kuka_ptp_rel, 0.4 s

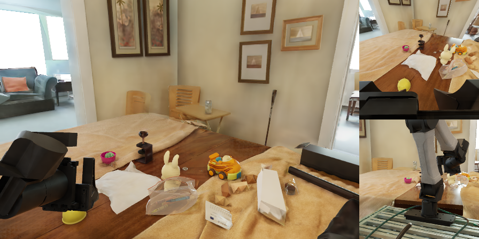R joints -16 73 34 4 -51 -30, 334 25 117, 72 60 -36, 65 -76 3, 72. Camera 209 -451 427, 64 72 -28, 75 -66 1

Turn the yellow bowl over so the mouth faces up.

PTP_REL {A1 -1.96, A2 10.19, A3 -0.11, A4 1.52, A5 -10.47, A6 -13.42}
